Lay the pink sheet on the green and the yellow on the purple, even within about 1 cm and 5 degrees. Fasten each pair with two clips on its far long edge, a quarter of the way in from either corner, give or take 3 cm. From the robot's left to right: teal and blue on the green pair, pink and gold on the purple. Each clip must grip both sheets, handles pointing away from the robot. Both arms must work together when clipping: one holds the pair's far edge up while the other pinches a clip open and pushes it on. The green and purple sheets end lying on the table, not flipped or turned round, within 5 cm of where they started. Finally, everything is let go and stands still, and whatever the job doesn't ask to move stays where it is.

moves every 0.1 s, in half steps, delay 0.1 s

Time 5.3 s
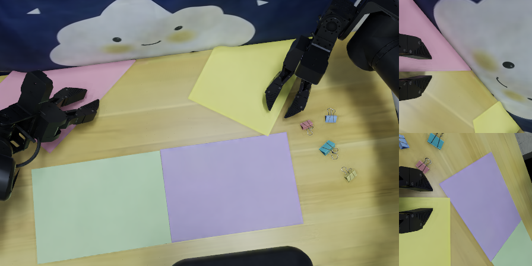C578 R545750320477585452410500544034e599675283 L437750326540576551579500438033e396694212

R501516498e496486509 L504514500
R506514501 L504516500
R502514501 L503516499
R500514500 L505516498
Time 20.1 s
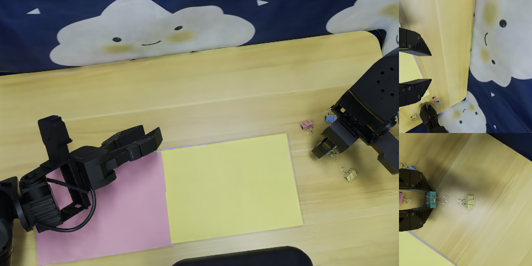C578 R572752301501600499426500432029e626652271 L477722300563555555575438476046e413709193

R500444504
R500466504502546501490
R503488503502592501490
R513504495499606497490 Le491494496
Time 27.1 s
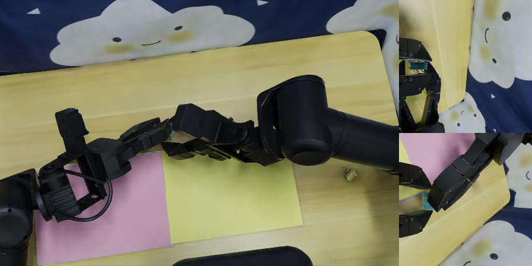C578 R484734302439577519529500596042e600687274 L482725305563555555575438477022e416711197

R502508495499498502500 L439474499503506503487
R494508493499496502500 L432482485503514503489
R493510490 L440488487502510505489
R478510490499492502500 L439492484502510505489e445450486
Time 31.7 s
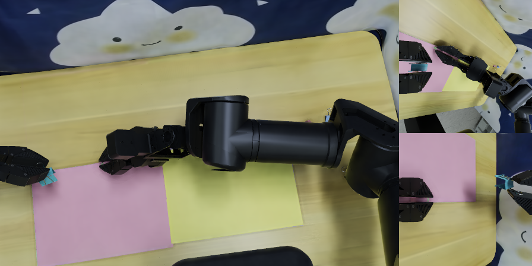C578 R447750288430571488484501599009e575689281 L427716280578562494530454417018e380654203

R501426483 L501514492501522503490
R501426478 L501514494501520503490
R502436470 L498510495501516503490
R502448470 L500506496499510502490
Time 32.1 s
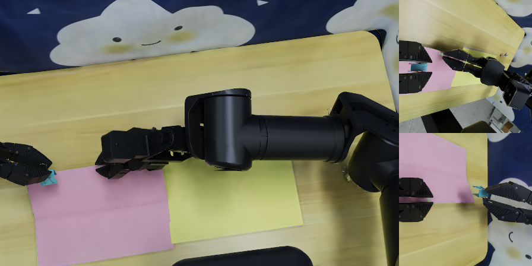C578 R448737284431571488484501599009e575686283 L427718279575564484518456412018e380644212

R501462474
R502472477
R500478476
R500480476
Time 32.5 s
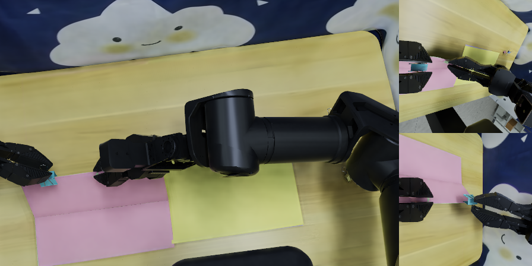C578 R449730279431571489484500599009e575686283 L427718279574564481516456411018e380642215

R500484480
R500486485
R499490488
R499488488
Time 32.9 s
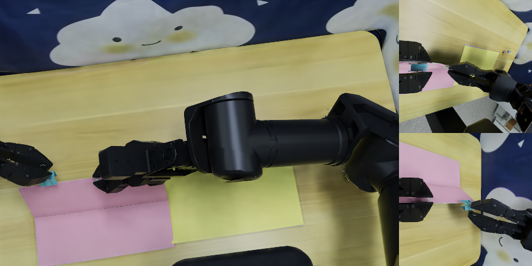C578 R449728276430571489484500599009e575687282 L427718279574564481515456411018e380642215

R499488487
R500486485
R499490488
R498494495
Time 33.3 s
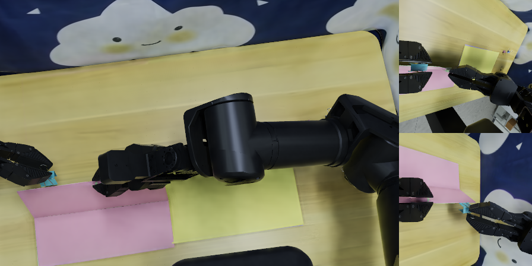C578 R449726274430571489484500599009e574687282 L427718279574564481515456411018e380642215

R499496497
R499498497
R499498497
hold
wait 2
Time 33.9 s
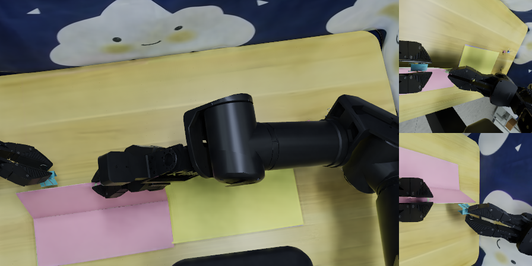C578 R449726274430571488484500599009e574687282 L427718279574564481515456411018e380643215

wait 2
L500506496
L501510492
L501512492
L501514492
L501516492
L501514492
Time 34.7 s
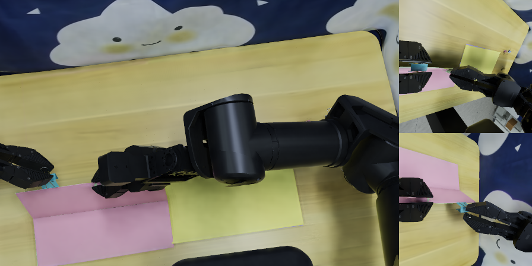C578 R449726274430571488484500599009e574687282 L427720277574564481515456411018e380643214

L501514492
L501514492
L501514492
L501514494
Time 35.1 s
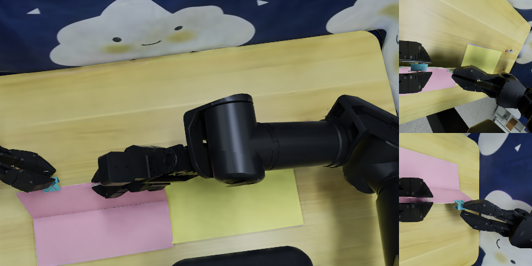C578 R449726274430571488484500599009e574687282 L428723276574564481515456411018e380644214

L499516493
L499514493
L501514494
L501514494
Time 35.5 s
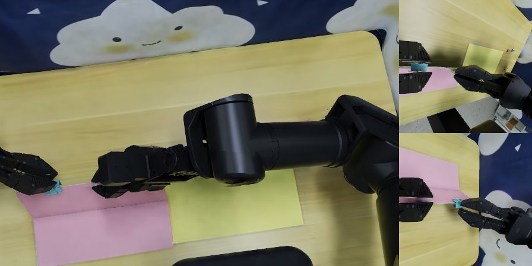C578 R449726274430571488484500599009e574687282 L428725275575564481515456411018e380645214

L500514491
L500510496
L499504497
hold
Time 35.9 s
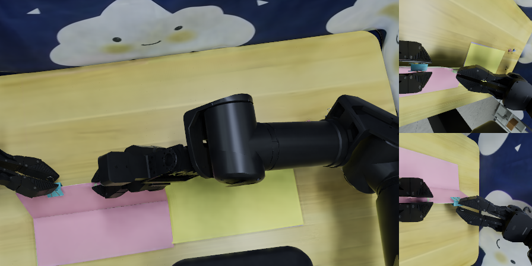C578 R449726274430571488484500599009e574687282 L428727274575564481515456411018e380645213

hold
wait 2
L500502500500500500529
L500500500500500500529
L500500500500500500523
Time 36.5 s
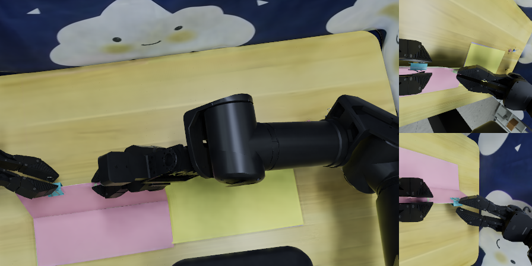C578 R449726274430571488484500599009e574687282 L428727274574564481515456411029e380645213

L499498502500500500509
L499490506
L500482511
L491460516
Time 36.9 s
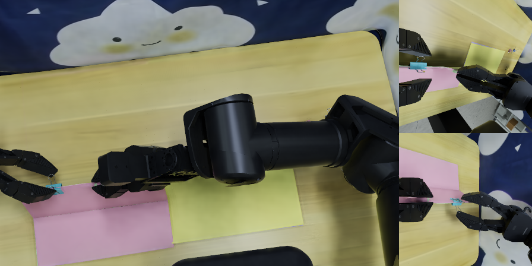C578 R449726274430571488484500599009e574687282 L428726274574564481515456412045e380645213

L484444517
R497508512 L473438516
R494518524 L465436511
R499518522 L476460509
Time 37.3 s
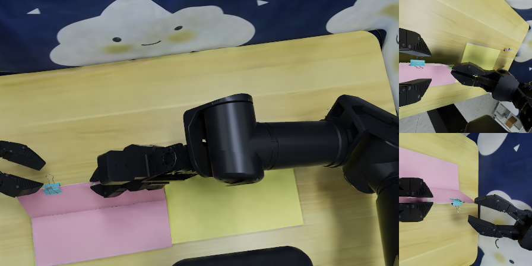C578 R448726275430570488483500599009e574687282 L424715276574564480515455412045e379644211

R499530532 L488476508
R492544547 L487480501
R499540541 L488484501
R501544533 L494492504
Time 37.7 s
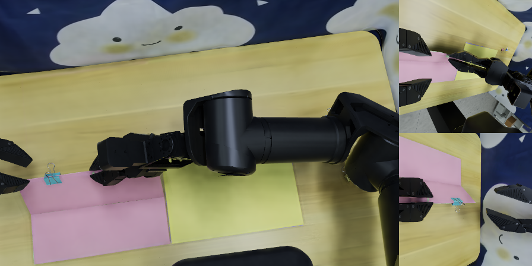C578 R447732281429570488483500599009e575686283 L420710277574564481515456412045e379645209

R497556536
R503548528
R504546515
R501554513
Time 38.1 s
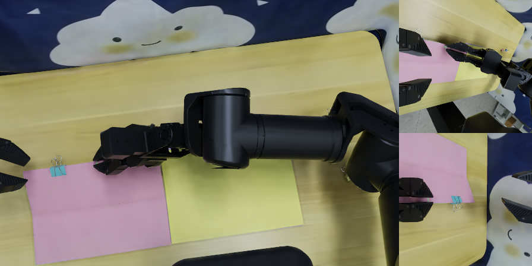C578 R446740287429570489484500599009e575687282 L420710277574564481515456411045e379645209

R504554511
R503540503
R500520500500500500517
R503510499500500500517
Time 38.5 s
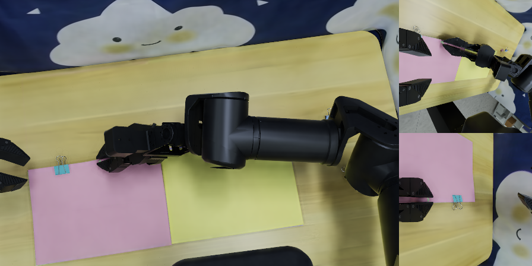C578 R446748289430570489484500599009e574688281 L420709277574564481515456411045e379645209

R502504501498500499514
R504504502499500497506
R512490503501502498500
R517474505 Le501488503
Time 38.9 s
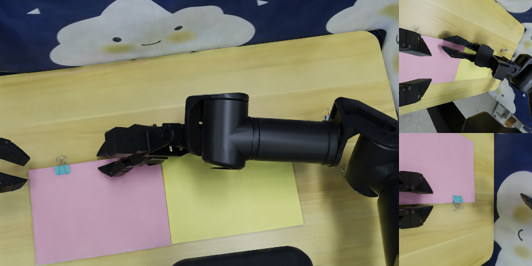C578 R446748289430570488484500599024e575689281 L420709277574564481515456411045e379645209

R539466511500510496500 Le500488504
R558468517500520491500
R543476511501514494500
R547486508501516494500
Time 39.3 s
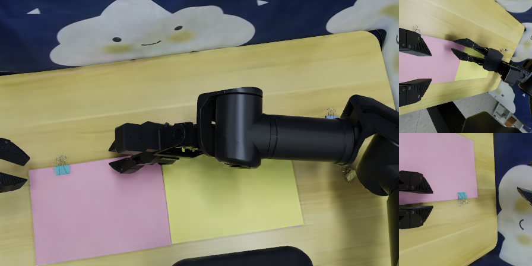C578 R454743291432573495493501600024e580688281 L420709277575564481515456411045e379644210

R564492513500522489500
R561494512499520488500
R561492512498522490505
R567492512498524490505
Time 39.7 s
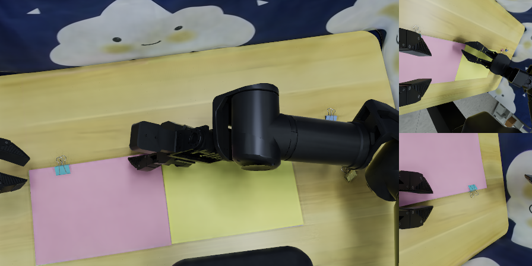C578 R466741293438578504507500600025e585690278 L420709277574564481515456411045e379644210

R561494512498520490500
R559494511498522490510
R567494512498524490509e524502491
R556494507495520491506e530488500 Le500488504
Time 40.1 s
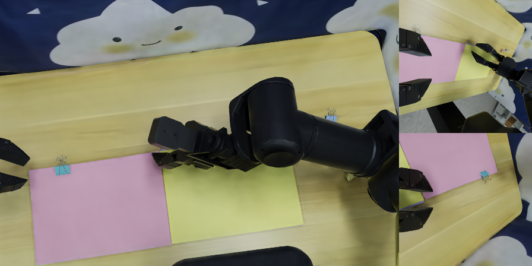C578 R480740296445583513524500597033e588693274 L420709277574564481515456411045e379644210

R564498518496522489507 Le500486504
R568498519496524489506
R563502515496522489500
R564502513496522489500e545468507
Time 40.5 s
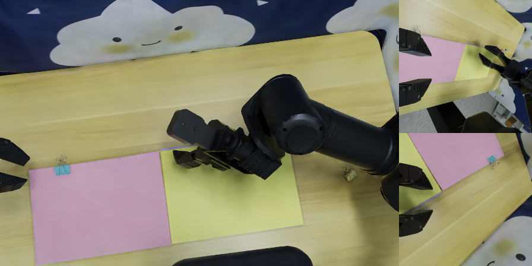C578 R494739298455587520541500591042e595691274 L420709277574564481515456411045e379642210

R570504514494526489500e553460508
R567502517496520489500
R562502512495520491500
R570500514494524489500
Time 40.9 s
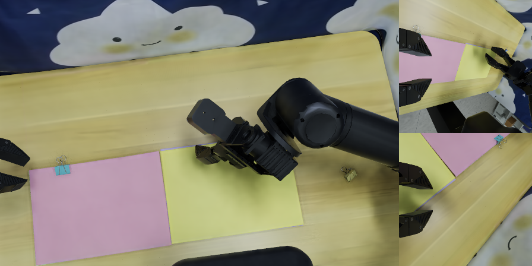C578 R505739301463590523554501584042e603686274 L420709277574564481515456411045e379642210

R563502511493520490500
R562502512492520492500 Le502486505
R569500513493524490500 Le502484505
R562500514495522491500
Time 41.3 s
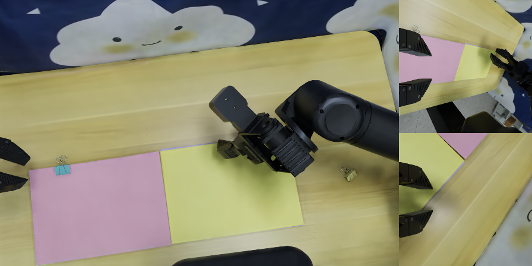C578 R519739303473594523567501574042e610683272 L420709277575564481515456411045e380641211

R561502510492522492500
R569502511491524491500
R564502513492522492500e537464490
R564504513492522494500e537462490
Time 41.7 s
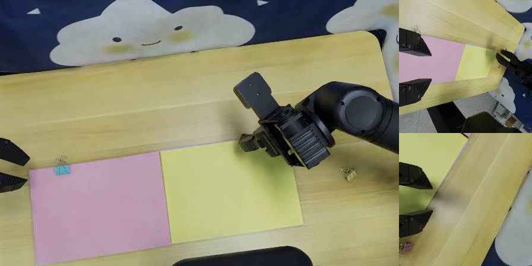C578 R531739305482596521579501562042e616678269 L420709277574564481515456411045e380640211

R572504515490524493500
R564506513492522494500
R565506516492522494500 Le502486505
R570506514490526493500 Le502484505
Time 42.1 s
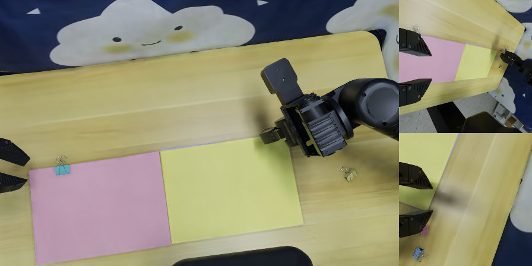C578 R544740307489598517587501549042e623672267 L420709277575564481515456411045e380640211

R566506514490524493500
R565508511489522495500e525468489
R572508515489524495500e525464487
R568504515491522496500
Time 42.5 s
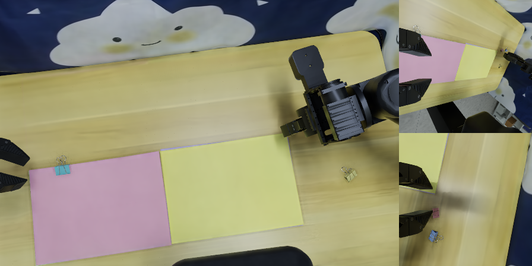C578 R557742309495599511594501533042e627668264 L420709277574564481515456411045e380639212

R556504512493520497500
R548504510493518497500
R542504510492516499500
R534504506494512499500 Le502486505
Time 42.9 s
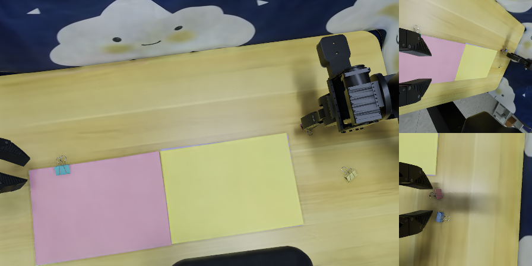C578 R568742311498600505598501520042e631664261 L420709277574564481515456411045e380638212

R528502506496510498500 Le502486505
R518502504498506499500
R516502503498506499500
R516502503498506499500
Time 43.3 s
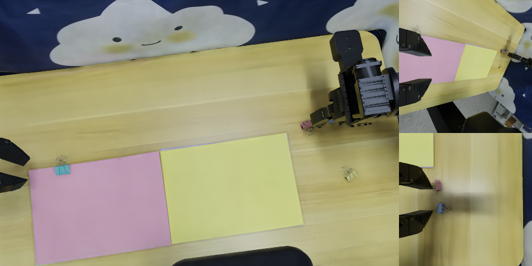C578 R573743312499600503599501514042e632663261 L420709277574564481515456411045e380637212

R518502504496506498500
R519502502496506500500
R518502504498506499500e504484500
R512500503e504484502
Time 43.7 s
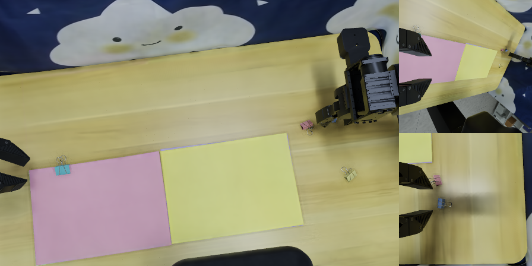C578 R576743313499600501599501510042e632662260 L420709277574564481515456411045e380637213

R505498502 Le502488505
Le502488505
hold
hold
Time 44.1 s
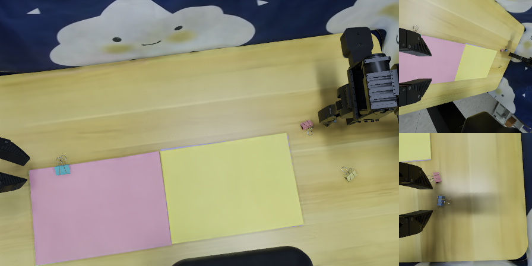C578 R577743313500600501600500509042e632660260 L420709277574564481515456411045e380635213

hold
R501510503497504501500
R502520505497510501500
R501538507498512499500
R500550504498512499500
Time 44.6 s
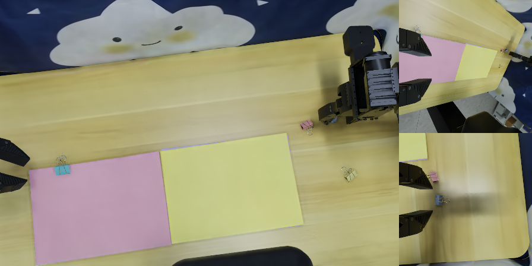C578 R577746314499600501600500504042e632661261 L420709277574564481515456411045e380635213

R500550500497508501500
R502542496
R502528496
R500518496
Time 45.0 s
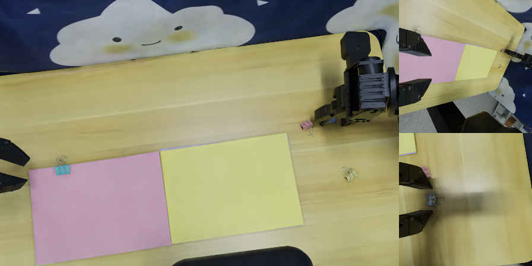C578 R577754315499600500600501500042e631664261 L420709277574564481515456411045e380635213

R501510498500500500472
R501506498498500499472 Le502490505
R501504498498500499479 Le502490505
R498502499500500500492
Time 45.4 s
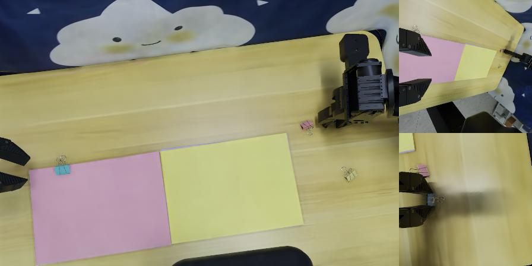C578 R577755315499600500600501500022e631665261 L420709277575564481515456411045e381634214

R498502499500500500493
R500502500500500500493
R501502498500500500493
R498484499
R500468500
R490444502504494500490 L514500504500496500500
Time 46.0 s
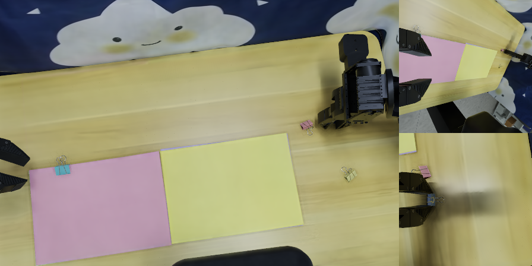C578 R577754314499600499600501500021e631664261 L420709277574564481515456411045e381634214

R482430505507490499490 L523502508498492499500
R460444502513480501490 L546506514497484497500
R445462500518472504490 L562510519497476497500
R462480496512480503490 L543504506497486497500
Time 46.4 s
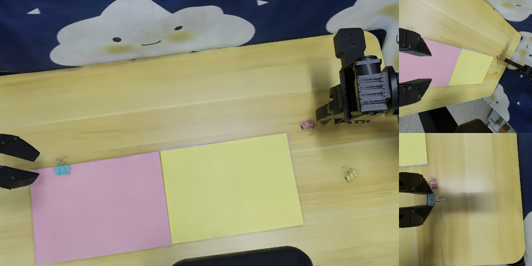C578 R572744314499600505599500510021e631662261 L426711280576563488524455414045e381634213

R464482497510482502490 L545504507497486497500
R452480499514476504490 L560510518495476496500
R453482497511480505490 L551506509495484496500
R455482498511480505490 L551506509497484497500
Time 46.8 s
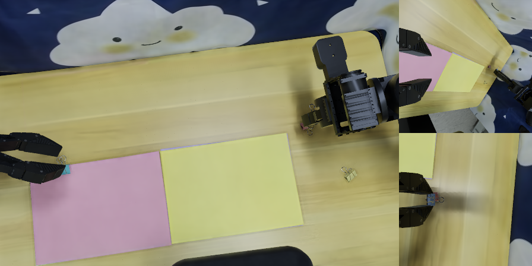C578 R564741313496599512597501525021e631662262 L436712283579561498535453419045e380634210

R448480499515474505490 L564510519497476497500
R455482498511480505490 L553506508495482496500
R456482496510480507490 L553506508495484496500
R449480497515474506490 L562510519497476497500
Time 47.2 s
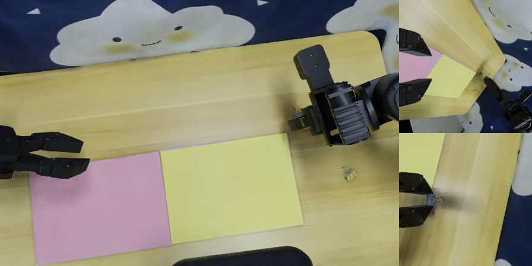C578 R555738312491598519592501540021e630663263 L447714287580560509546450426045e380636209

R456482496511478505490 L553506508497484497500
R454484495510480507490 L553506508497484497500
R448482499514476508490 L562508519495476496500e496546489
R456484496510480507490 L554506506496484494500e497544492
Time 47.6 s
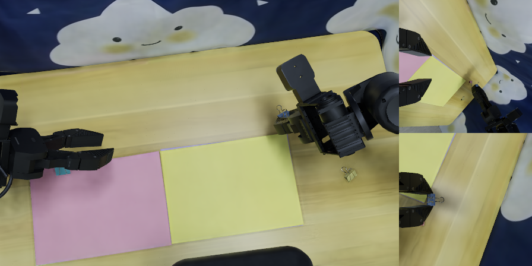C578 R544735311481595526583501556021e628664265 L459717292578559522558447438045e379641208

R457490494509480509490 L555504509498484495500
R448492494511474509490 L564508519497476497500
R459494493508480508490 L554508506495484496500
R457494494508480508490 L553510504495486496500
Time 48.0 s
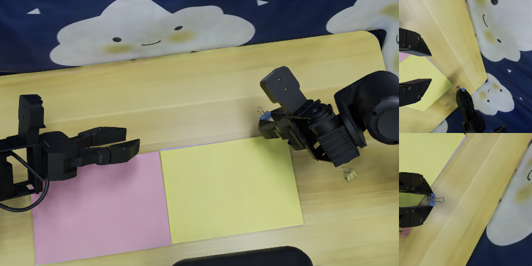C578 R536734310473592528574501567021e627666266 L469717295576557532564445446045e379644210

R449496493511474509490 L563512517497476497500
R456496491507480510490 L556512503495484496500
R460496491507480510490 L557512499493486495500
R450496493510474511490 L563512517495476496500
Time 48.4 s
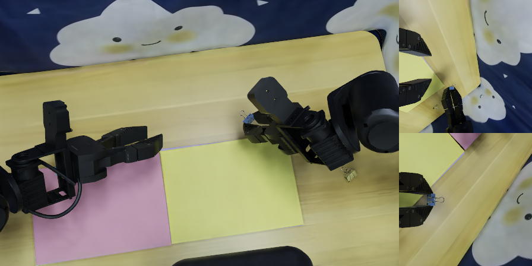C578 R527734309463588529563501578021e625668267 L479719299572556541570442457045e381641218

R458498490507480510490 L557510504495484496500
R458498492505480509490 L555512498495486496500
R452496494506478511490 L552508512497482497500
R459496493504482511490 L552508501495486496500
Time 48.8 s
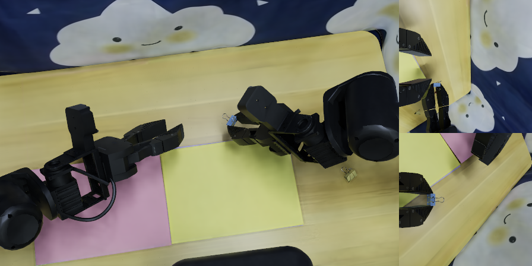C578 R518733308452584526549501587021e624670267 L489721303565556551574441469045e384641231

R466498492505484509490 L533506499496492498500
R468498492505484509490e493516497 L523504497496496498500
R472500490501486507490e492516499 L514500502
R476498494502490505490 L513500499499498497500
